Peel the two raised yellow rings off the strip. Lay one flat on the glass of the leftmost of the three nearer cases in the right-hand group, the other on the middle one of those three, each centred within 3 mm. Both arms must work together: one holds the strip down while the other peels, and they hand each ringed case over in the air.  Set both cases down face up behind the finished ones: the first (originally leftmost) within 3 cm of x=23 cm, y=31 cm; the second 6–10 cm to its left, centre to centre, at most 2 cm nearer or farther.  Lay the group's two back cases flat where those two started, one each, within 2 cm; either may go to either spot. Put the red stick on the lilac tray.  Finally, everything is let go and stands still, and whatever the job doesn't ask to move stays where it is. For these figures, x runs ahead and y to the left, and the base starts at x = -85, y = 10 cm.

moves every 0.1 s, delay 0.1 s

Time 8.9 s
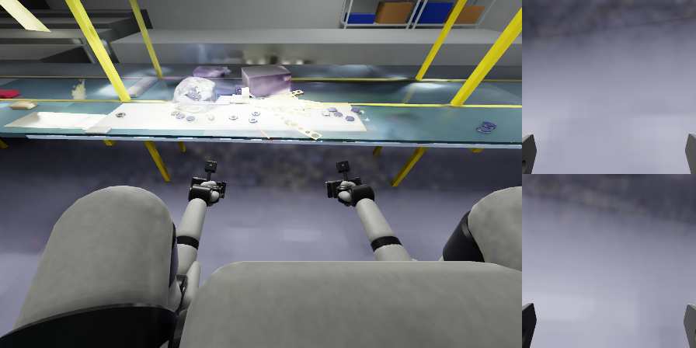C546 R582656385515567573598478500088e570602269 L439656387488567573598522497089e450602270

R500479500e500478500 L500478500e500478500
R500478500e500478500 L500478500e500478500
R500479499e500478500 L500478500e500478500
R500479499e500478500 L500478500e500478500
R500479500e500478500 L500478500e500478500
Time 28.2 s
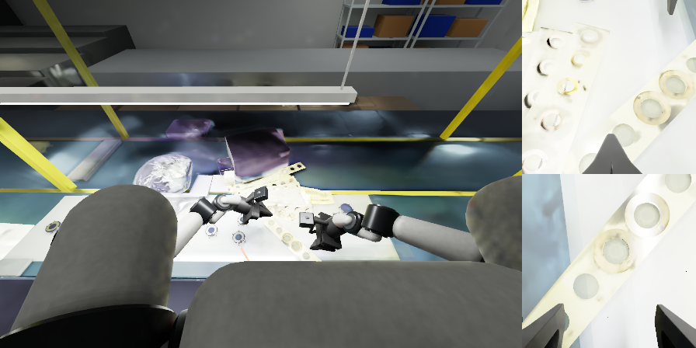C546 R544648316458591505513500599053e617563258 L512644339585553499499501400000e437589261

R497502501500500495500 L505511507
R494505502499500491500 L510524514
R488504503499500491500 L514529517
R491500506500500495500 L512513511
R491502506499499492500e486506519 L508510507
R491507505498499486500e479508528 L503516504
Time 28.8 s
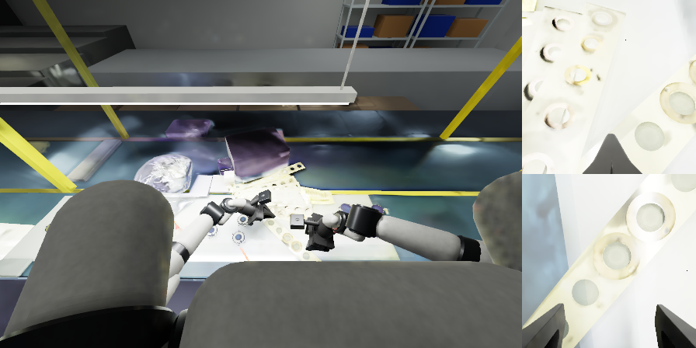C546 R541651317470595504513500599053e612568262 L516655344585553499499500400000e445592266

R488501506500499491500 L502515501
R485498510501499492500 L501503501
R490504507499500487500 L501496502
R485507504498500488500 L500497502
R484504508500499491500 L500497502
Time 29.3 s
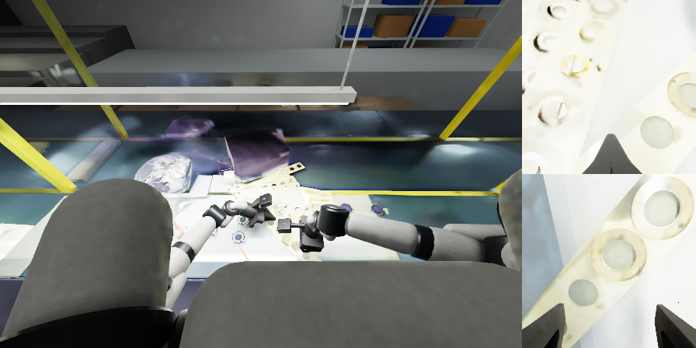C546 R538656317492600500513501599053e603571273 L516660344585553499499500400000e448593268

R491503508501499493500 L500497502
R495503503 L500497501
R497504502 L500498501
R499506501
R498506501
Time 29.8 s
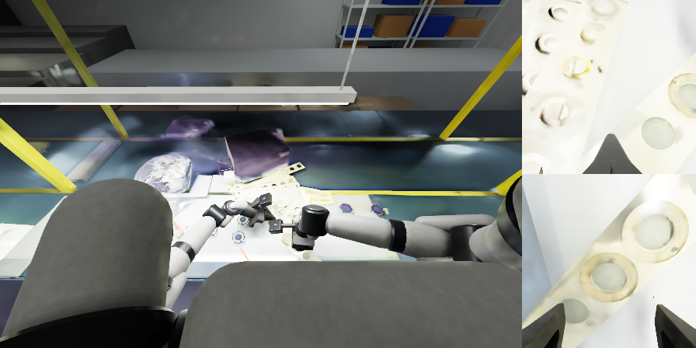C546 R536658319500600500512500599053e596573279 L516660345585553499499500400000e448593268

R496507500
R497505500
R497501501
R497498503
R498498503
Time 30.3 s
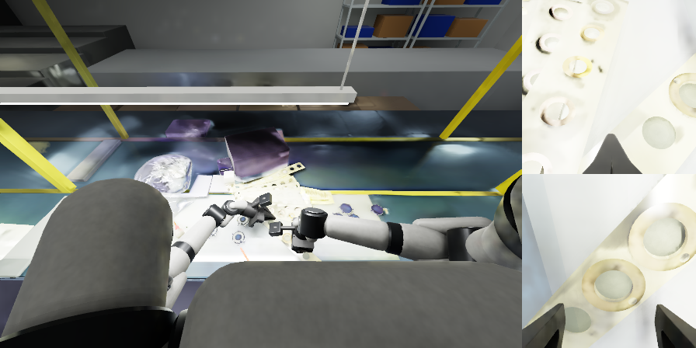C546 R536661318501600499512501599053e595575278 L516660345585553499499500400000e448593268

R498499503
R498499503
R498499501
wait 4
R498504500 L499504499
R498508500 L499508499
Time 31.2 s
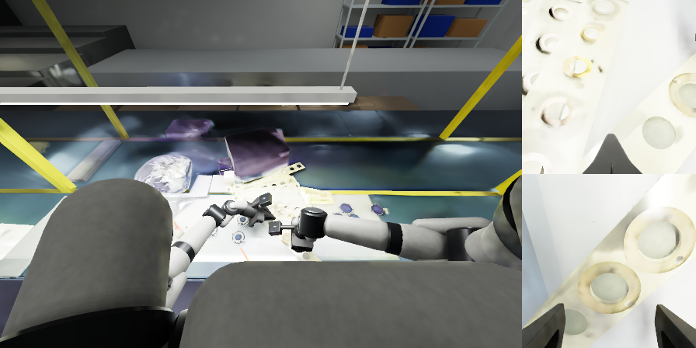C546 R535661319500600500512500599053e595575278 L516659345585553499498501400000e448593268

R498509499 L498510498
R499507499 L498510497
R499506500 L499507498
R500506500 L499507498
R500506500 L499507498
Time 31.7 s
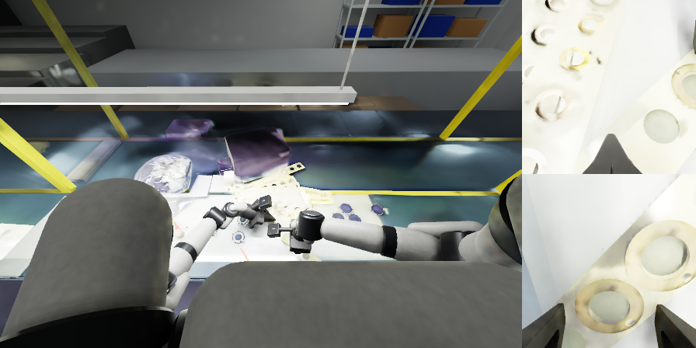C546 R534665319500600500512500599053e593577278 L516662344585553499498501400000e450594269

R500505500 L498508496
R500502500 L498506497
L499504498
L499503498
L499502498
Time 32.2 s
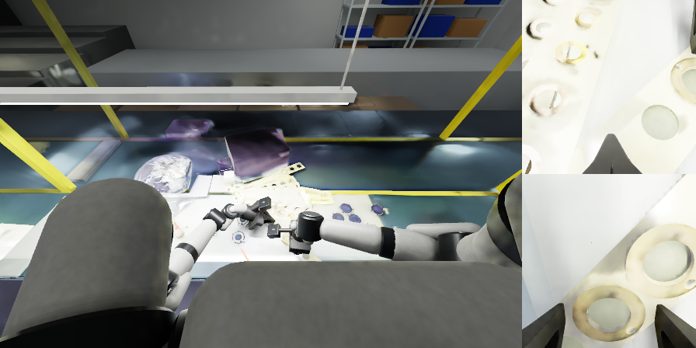C546 R534666319500600500512500599053e593578277 L516664344585553499498501400000e451594269

L499503498
L499502498
hold
hold
hold
L500501499
L500502498
L500502498
L500501498
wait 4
L500502498
L500502498
L499502498
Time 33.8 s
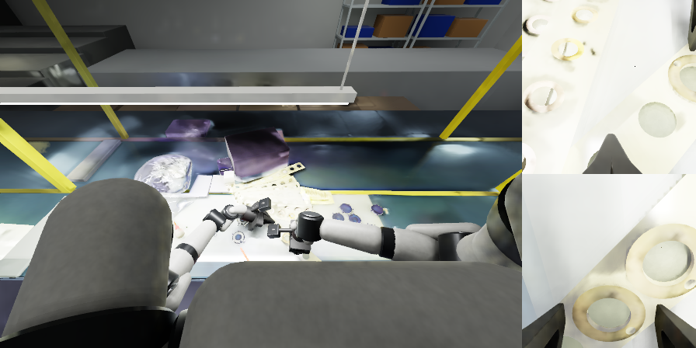C546 R534666319500600500512500599053e593578277 L516665343585553499498501400000e451594269

L500502498
L500502498
L499502498
L499502499
L499502499
L500502498
L500501499
L499501499
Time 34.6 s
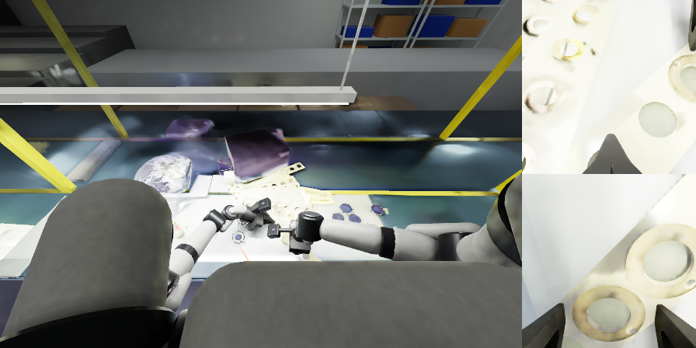C546 R534666319500600500512500599053e593578277 L516665343585552499498501400000e451594269

R500501499500500500483
R500501499500500499483
R501501500500501499489
R502501500
R502501500
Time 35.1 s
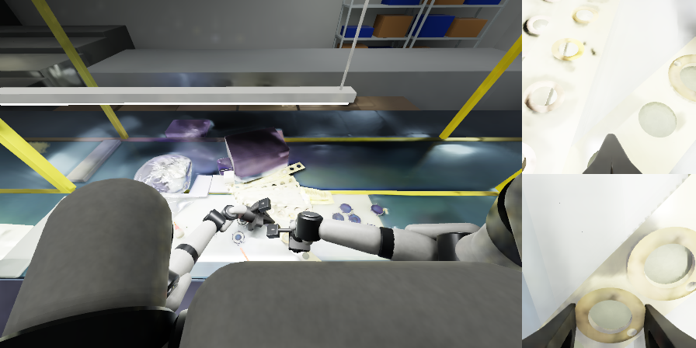C546 R534666319500600500512500599039e593578277 L515665344585552499498501400000e451594269

R502501500
R502498500
R502495500
R502491500
R502488500
R508476503
R515465506
R527474513499502499500
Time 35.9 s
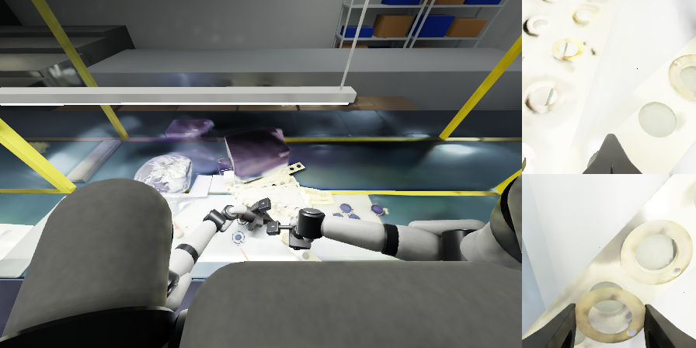C546 R534660320499600501512499599039e595576278 L515665344585552499498501400000e451594269

R535489518499504499500
R538499518498505499500
R524501507498503499500
R522499508
R526498513498502500500
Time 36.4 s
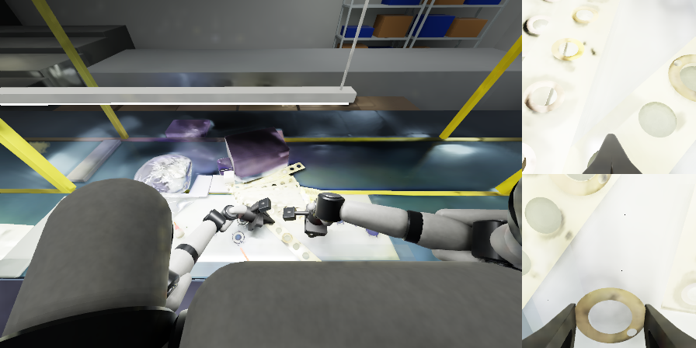C546 R547655328500600502517498599039e602568278 L516665344585552499498501400000e451594269

R536498518498504499500
R526499510498503499500
R521498509499503500507
R524497513499503500500
R534497519499504500500
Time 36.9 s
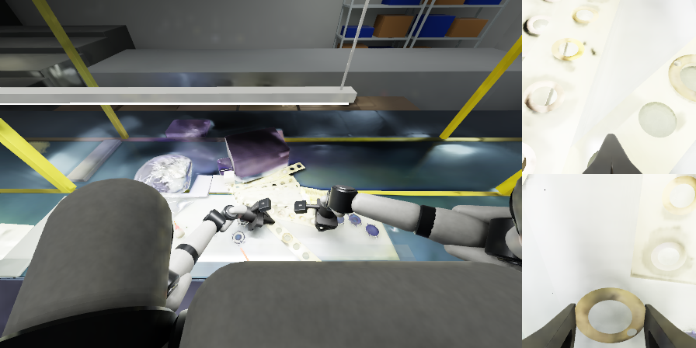C546 R558655336500600501520499598039e605565277 L516665344585552499498501400000e451594269

R525500508498503499500
R522498510
R523498512498502500500
R528496516499504500500
R523494513500503500500
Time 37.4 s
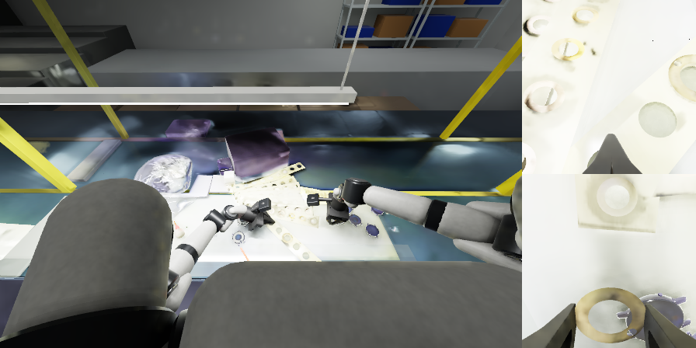C546 R571656343501600500525500597039e607564277 L516665344585552499498501400000e451594269

R516499508
R513502506498502500500
R512502506
R507500506
R504499505
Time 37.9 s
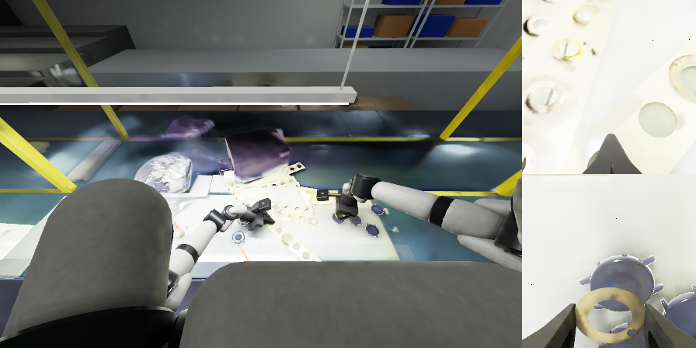C546 R580657347501600500528500596039e607563277 L516665344585552499498501400000e451594269

R505499504
R503501503
R500503502
R499505501
R499502501
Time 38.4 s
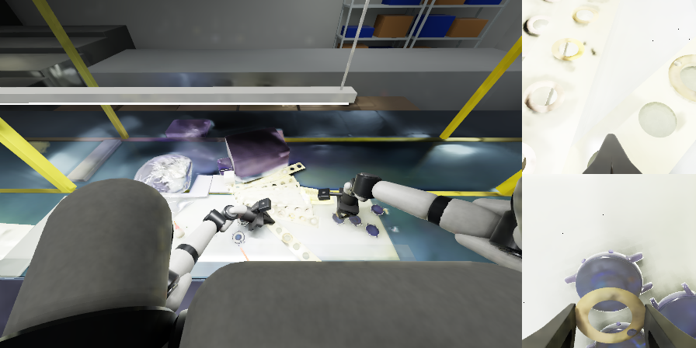C546 R582658349501600500528500596039e606563278 L516665344585552499498501400000e451594269

hold
hold
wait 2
R499504499
R499507498
R499508498
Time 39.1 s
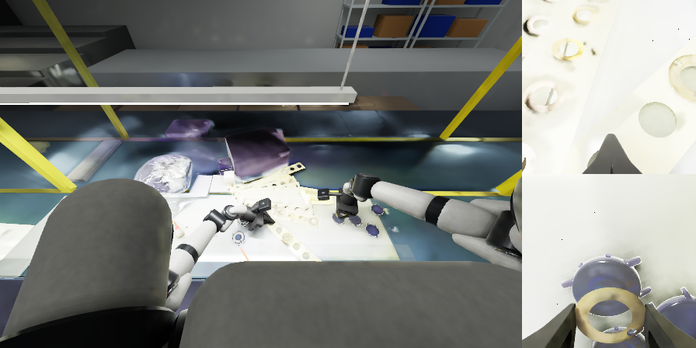C546 R582660349501600500528500596039e606564278 L516665344585552499498501400000e451594269

R500507499
R500507501
R500506501
R500505501
R500504501
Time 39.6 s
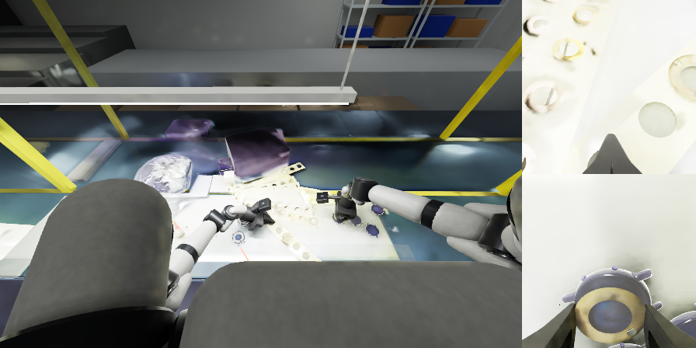C546 R581663348501600499528501596039e604566278 L516665344585552499498501400000e451594269

R500502501
hold
hold
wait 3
R501500501
R501501501
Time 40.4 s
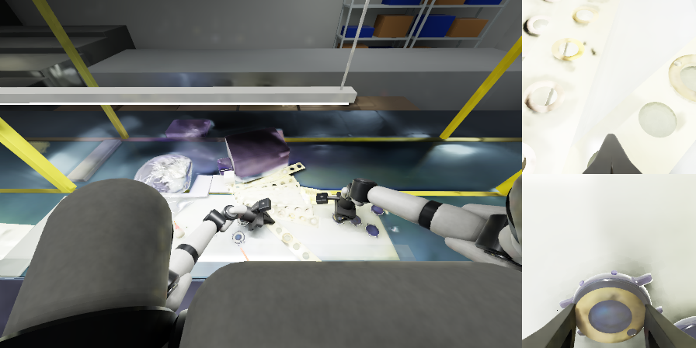C546 R581664348501600500528500596039e604567278 L516665344585552499498501400000e451594269

R501501501
R500502500
R500502500
R500503500
R500503499
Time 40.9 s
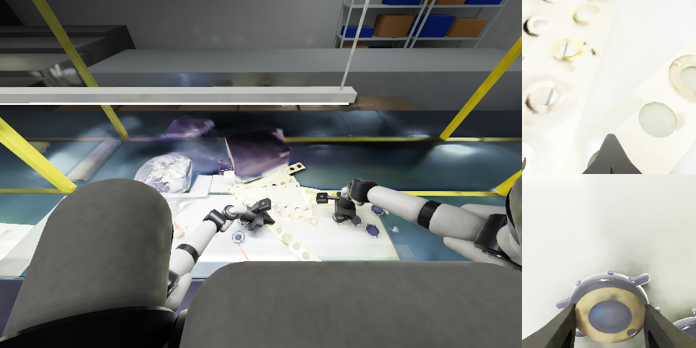C546 R582665349501600500528500596039e604567278 L516665344585552499498501400000e451594269

R500502498
R500502497
R500502497
R501502498
R501502498
R501501498
R500502498
R500502498500501500519
R501501498500501500519
R500502496499501500513
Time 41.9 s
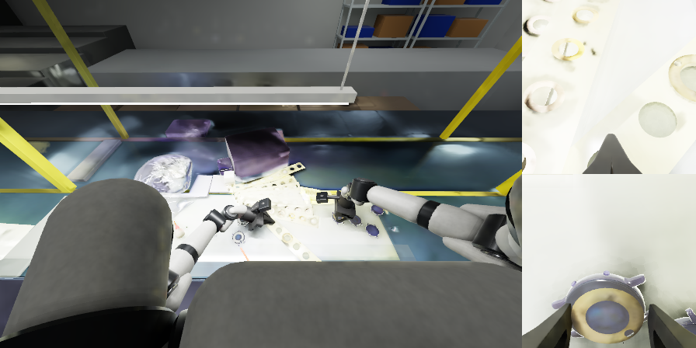C546 R582665350501600501528499596050e603568278 L516665344585552499498501400000e451594269

R499501496
R500501497
R500501497
R500501498
R500495498
R500490498
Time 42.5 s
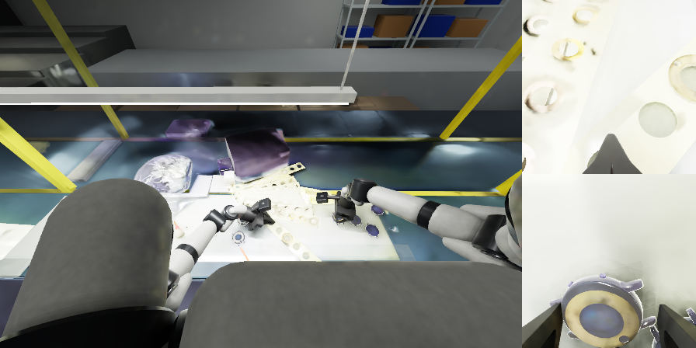C546 R582665349501600501528499596056e604567278 L516665344585552499498501400000e451594269

R498477499500498501500
R499465503
R490470502501492500500
R480479501502485499500
R469490494501480500500
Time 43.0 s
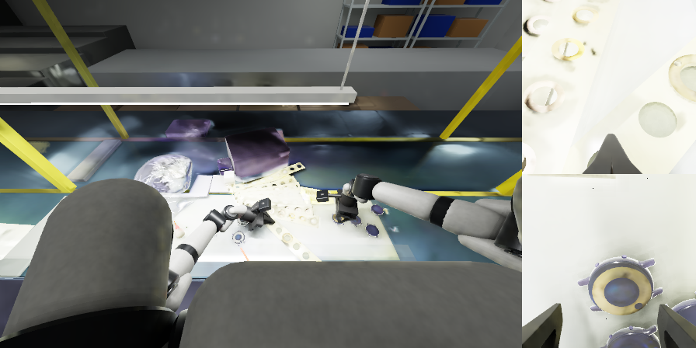C546 R578657346501600499522501598056e607562277 L516665344585552499498501400000e451594269

R465493493501479500500
R467493495502480500500
R465490499503480501500
R464491497503479501500
R464493495502479501500
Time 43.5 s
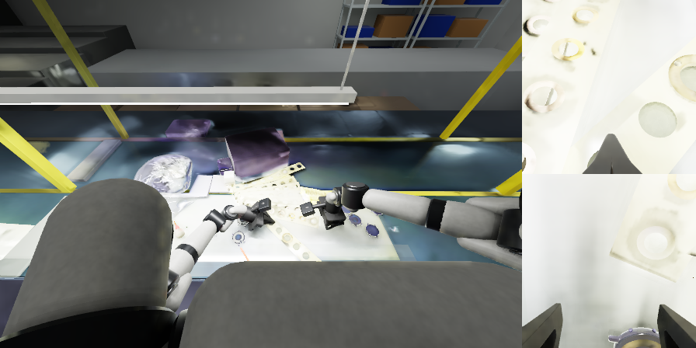C546 R562657338501600498487502599056e606561278 L516665344585552499498501400000e451594269

R464492496502479501500
R464491497502479500500
R463491496502479500500
R463492495502479501500
R463492495502479501500
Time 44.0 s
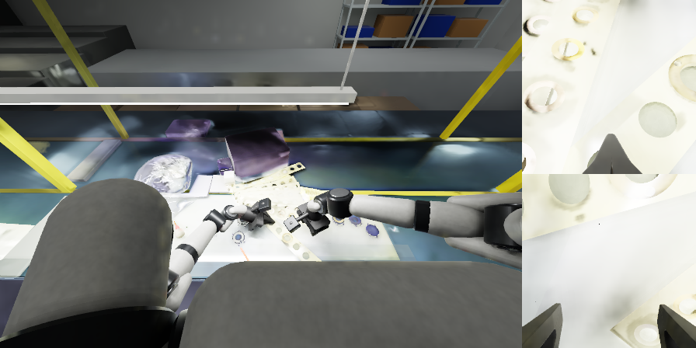C546 R545658332501600498453502588056e602561281 L516665344585552499498501400000e451594269

R467493497502481501500
R477493501502487501500
R484495503502490500500
R486496502502490499500
R484496500502490499500
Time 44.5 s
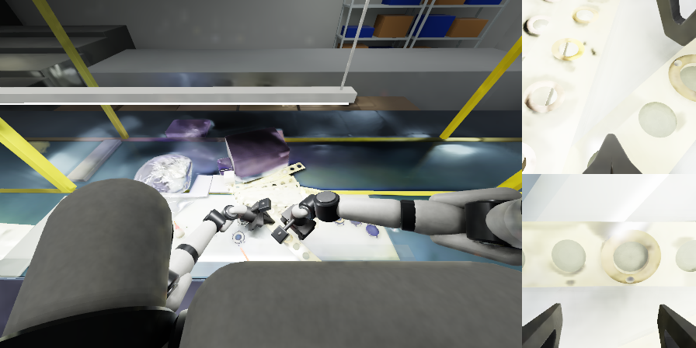C546 R532657328500600498433501574056e598562284 L516665344585552499498501400000e451594269

R485495502502491500500
R493495505502495500500
R499498507
R499501506501498500500
R498503506
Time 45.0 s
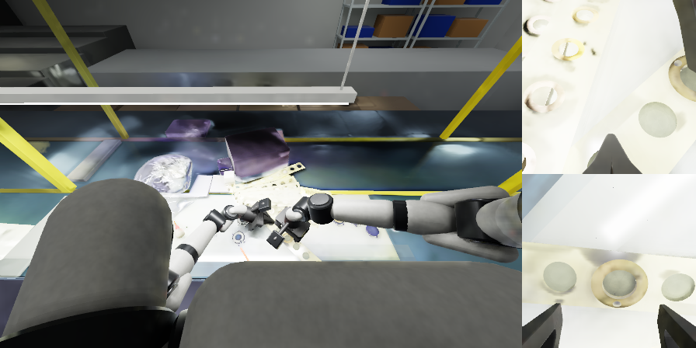C546 R528658326500600498427501568056e596563286 L516665344585552499498501400000e451594269

R497503506
R496503506502498501500
R496503505
R496499505
R497497506
